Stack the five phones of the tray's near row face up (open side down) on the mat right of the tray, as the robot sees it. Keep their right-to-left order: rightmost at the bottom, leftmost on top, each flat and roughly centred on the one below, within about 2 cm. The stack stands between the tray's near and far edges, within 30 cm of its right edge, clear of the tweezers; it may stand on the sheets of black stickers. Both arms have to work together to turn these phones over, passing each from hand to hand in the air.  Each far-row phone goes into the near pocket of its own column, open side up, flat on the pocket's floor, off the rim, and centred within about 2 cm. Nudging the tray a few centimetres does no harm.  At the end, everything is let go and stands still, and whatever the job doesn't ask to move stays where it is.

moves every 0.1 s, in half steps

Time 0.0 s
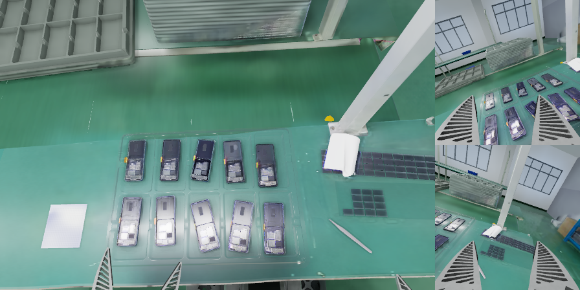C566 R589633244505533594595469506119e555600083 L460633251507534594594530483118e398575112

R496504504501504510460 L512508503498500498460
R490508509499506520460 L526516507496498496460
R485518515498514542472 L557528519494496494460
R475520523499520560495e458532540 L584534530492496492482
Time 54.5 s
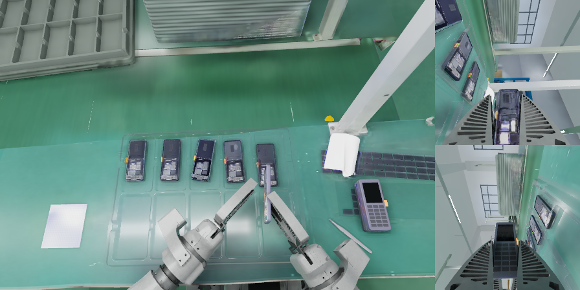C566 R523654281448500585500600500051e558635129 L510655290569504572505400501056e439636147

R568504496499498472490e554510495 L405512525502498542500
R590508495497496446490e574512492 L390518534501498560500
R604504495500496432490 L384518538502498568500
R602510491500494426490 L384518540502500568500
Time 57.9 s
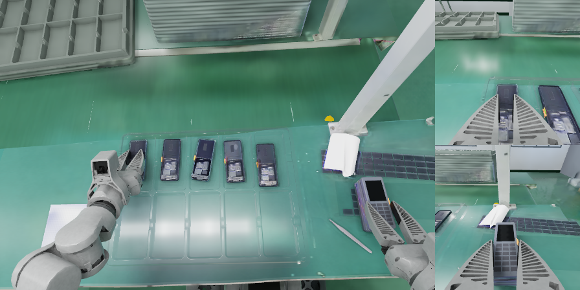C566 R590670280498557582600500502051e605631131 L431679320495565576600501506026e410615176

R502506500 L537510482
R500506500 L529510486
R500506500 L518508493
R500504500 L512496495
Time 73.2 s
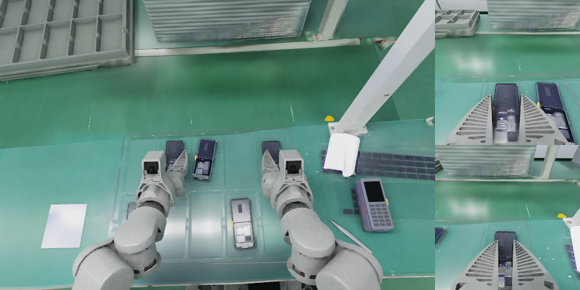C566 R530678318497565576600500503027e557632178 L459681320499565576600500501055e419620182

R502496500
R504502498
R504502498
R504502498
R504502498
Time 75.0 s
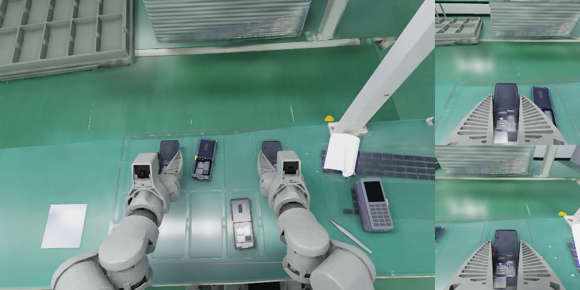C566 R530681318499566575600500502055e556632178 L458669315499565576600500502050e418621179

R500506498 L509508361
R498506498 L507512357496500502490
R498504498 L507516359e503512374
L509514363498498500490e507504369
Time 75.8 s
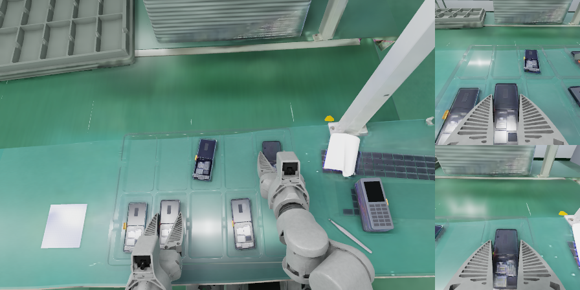C566 R530681318499566575600499502055e556632178 L459677275497565576600501503050e415622141

L498524498e513508489
L502524498
L500512500
hold
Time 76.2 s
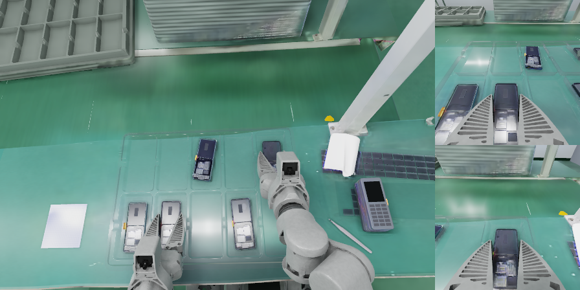C566 R530681318499566575600499502055e556632178 L459681275498565576600501503050e417623140

hold
hold
R500500500500500502487 L500502500498500500514
R500500500500500502487 L500502500498500500506
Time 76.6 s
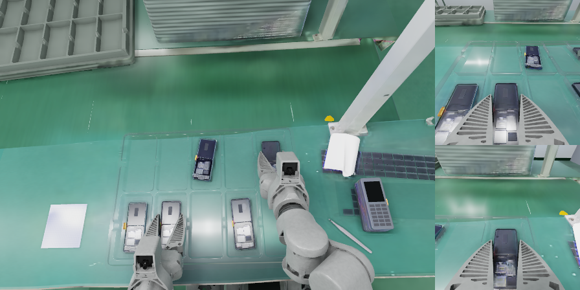C566 R529681318499566575600500502051e556632178 L460681275498566575600501503054e417623140

R502500500500500500491
R502500500500500500492
R502500500500500500492
hold
L498490500
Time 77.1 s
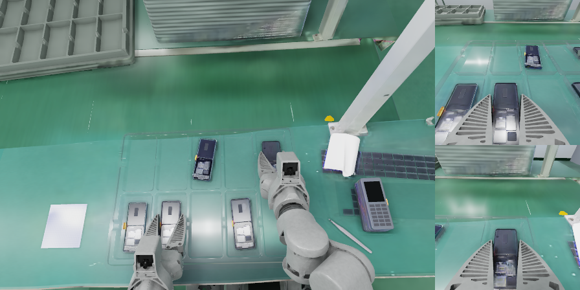C566 R529681318499566575600500502051e557632178 L459681275498566575600501503056e417623141

L498482500
R500484500 L502462502
R500470500 L506450502
R499450482 L522450531502504498500
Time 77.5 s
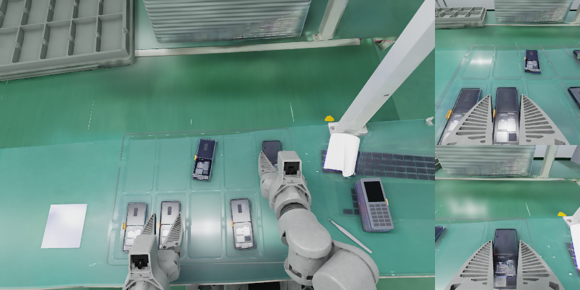C566 R530677317499566575600500502051e556632176 L460674275498567575600501503055e418625143

R500432466 L535454558502508498500e530530569
R499458412 L542470584504508500500e527526593
R501490368 L551486595502510500500
R500512346496496500490 L543490602502510500500
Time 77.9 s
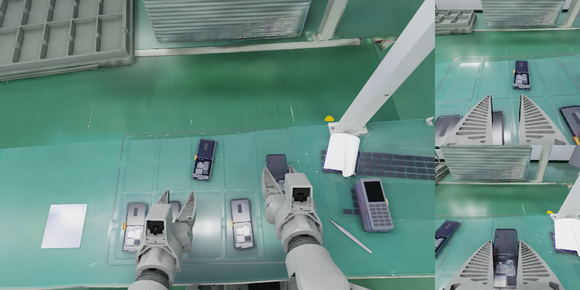C566 R530669303499565576600500502051e554635166 L467672288502567574600501497055e422629158

R504514346 L545490602504510500500
R504532380 L545490602504510500500
R503554412 L545488604502510500500
R508548458 L539490592502508500500
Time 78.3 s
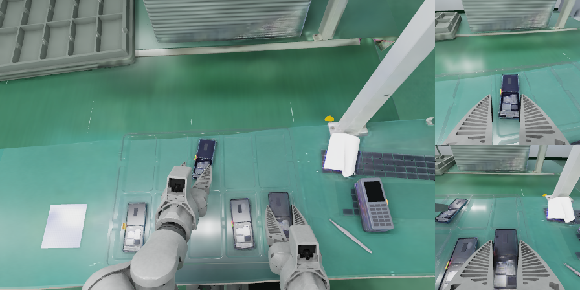C566 R531675278497566575600500503051e559638143 L478673309508567574599501488055e425626179

R501538486e508498470 L532494580504506500500
R500528498e499498482 L519504549e494478540
R496526496 L505510522e487484517
R498516498 L496506508
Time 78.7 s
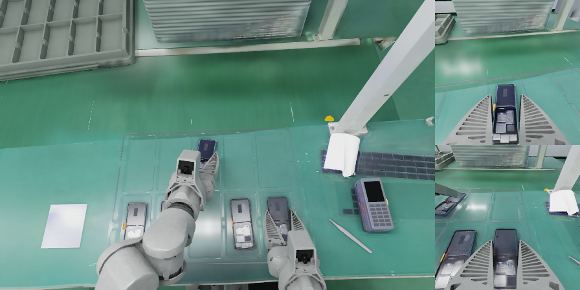C566 R531681277497566575600500503051e561638140 L481675317509566574599501487055e425623187

R500506500
L504496502
L504496502
L504498502
hold
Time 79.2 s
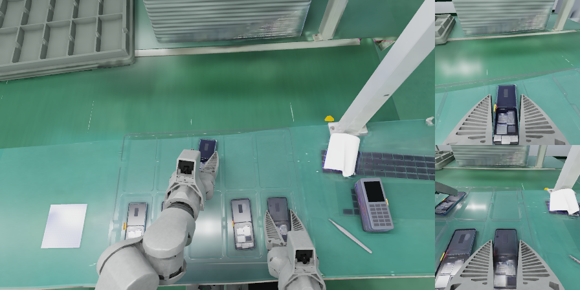C566 R531681277497566575600500503051e561638140 L482675317510566575599501486055e425622187

hold
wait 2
L503510518
L508520536
L503516528
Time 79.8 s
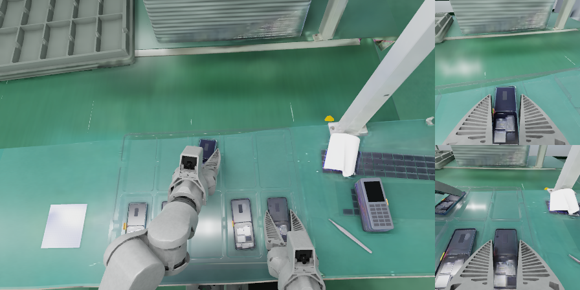C566 R531681277497566575600500503051e561638139 L483677320510566574599501486055e426622190

L501510514
L498514506
L498514504
L498512502
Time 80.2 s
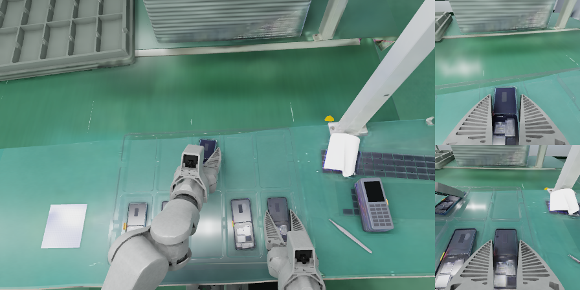C566 R531681277498566575600500503051e561638139 L483680322510566575599500486055e426622191

L500512502
L500508502
L498504502
hold
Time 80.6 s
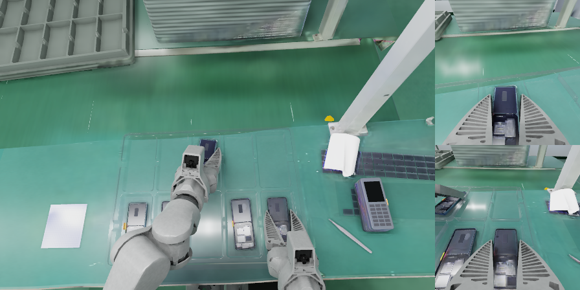C566 R531681277498566575600500503051e561638139 L483681323510566575599500486055e427622191

hold
hold
R500500500500498500514 L498500500500498500486
R500500500500498500505 L498500500500498500486
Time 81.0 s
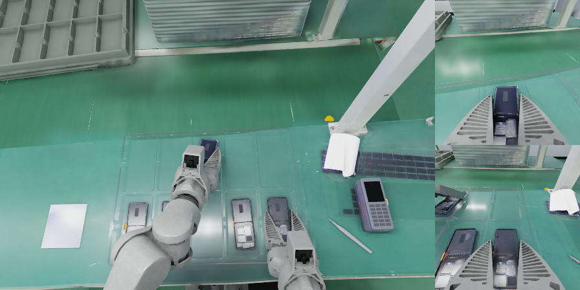C566 R531681277498566575600500504055e561638140 L483681323510566575599500487051e427622191

L500500500500500500491
L498500500500500500492
L498500500500500500492
L500500500
R500488498
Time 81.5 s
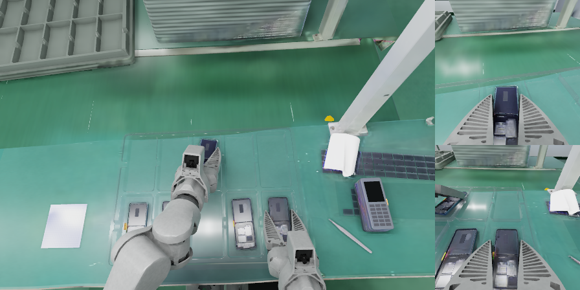C566 R531681277497566575600500504056e561638140 L483681323510566575599500487051e427622191

R500474498
R508444498504500500500 L500488500
R514420493508500500500 L500476500
R537412476524498501500 L503452488
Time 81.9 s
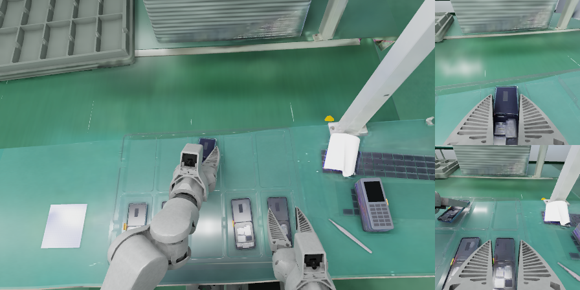C566 R533667276496561579600500505056e562637138 L482678323509566575599500487051e427622190

R558414457536496502500 L505436480500498500490
R552448455528496501500e606480390 L508458431500494500490
R536474464518498499500e568474420 L512486385500492500490
R517492479508500500500 L515510359496490498490
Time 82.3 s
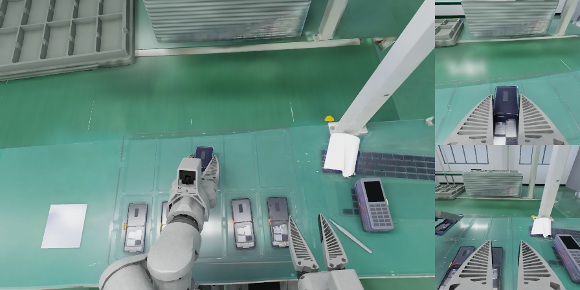C566 R541656270494546588600500507056e579635122 L482669312505564576600501492051e428626183

R505502490 L513514355496488498490
R504500498 L513514357498490498490
R502498500 L511514361498490498490e539532368
L507532406498492500490e535522396
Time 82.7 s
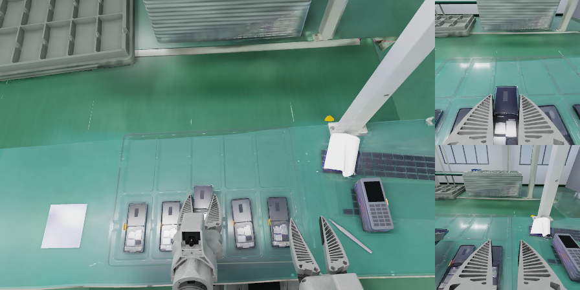C566 R541657269494546589600500507056e580634120 L482671283498565576600501502051e433634158

L513556441
L507546476
L499536490e515504473
L502526496e527508477
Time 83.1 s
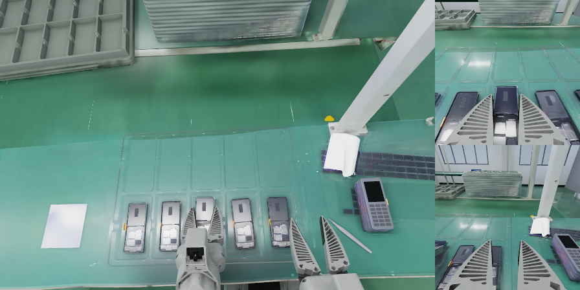C566 R542657269494546589600500507056e580634120 L483678279497565576600501503051e435635150

L508528492
L504518494
L504506498
L504502498
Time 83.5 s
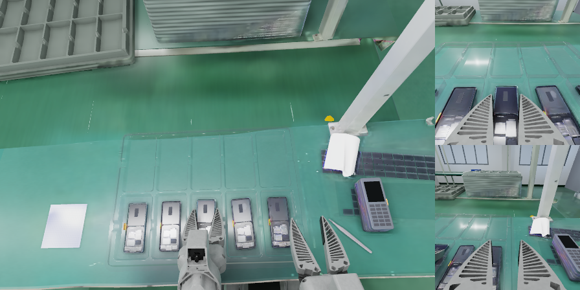C566 R542657269494546589600500507056e580634120 L483681278498565576600501503050e436635148

L504502498
L504502498
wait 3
L500502498500500500514
L500502500500500500505
hold
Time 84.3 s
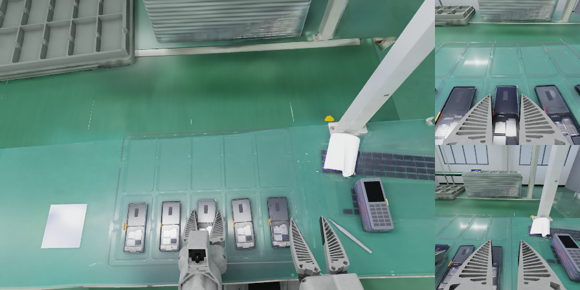C566 R541657269494546589600500507056e580634120 L483681278498565576600501503055e436635148

hold
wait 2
L500486500
L500472500
L494438498504500500500
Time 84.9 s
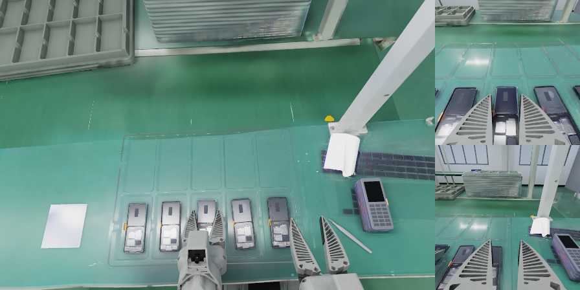C566 R541657269494546589600500507056e580634120 L483678277498566575600501502055e436635146

L488414497508500500500e529508484
L463406482524504499500e464476430
L444410463536506498500
L450442461528504503500
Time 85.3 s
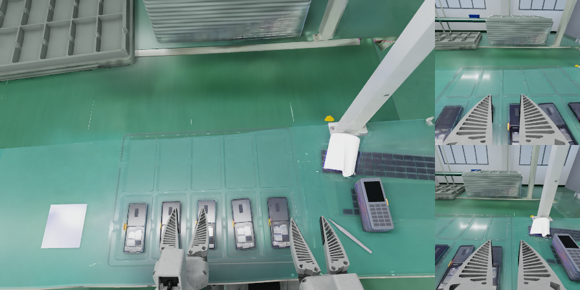C566 R542657269494546589600500507056e580634120 L475659274499551586600500501055e428629134

L472470465518504501500
L487486483508502500500
L496496492
L498494500
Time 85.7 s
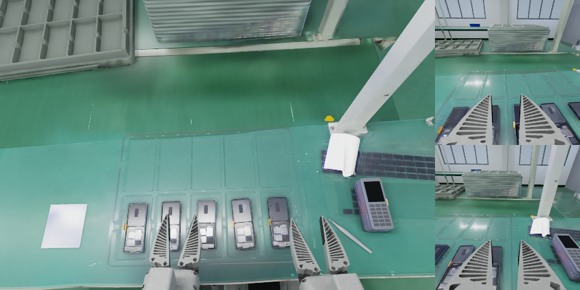C566 R542657269494546589600500507056e580634120 L472657271500546589600500500055e422623127

hold
hold
hold
hold
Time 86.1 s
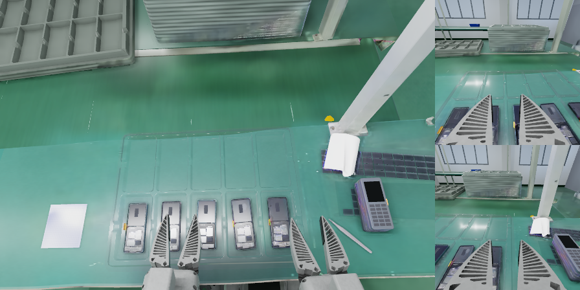C566 R542657269494546589600500507056e580634120 L472656271500546589600500500055e422623127

hold
hold
hold
hold
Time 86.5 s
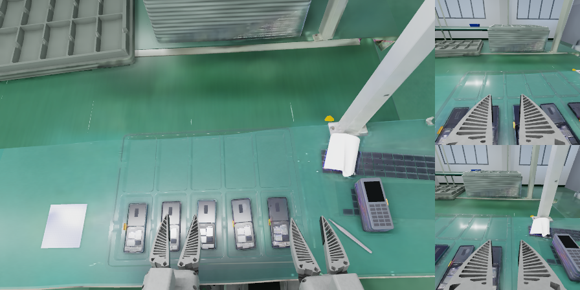C566 R542657269494546589600500507056e580634120 L472656271500546589600500500055e422623127

hold
hold
hold
hold
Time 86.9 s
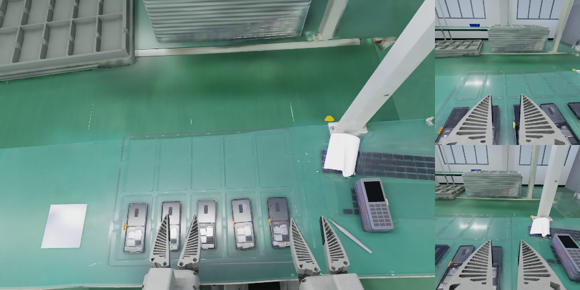C566 R542657269494546589600500507056e580634120 L472656271500546589600500500055e422623127

done
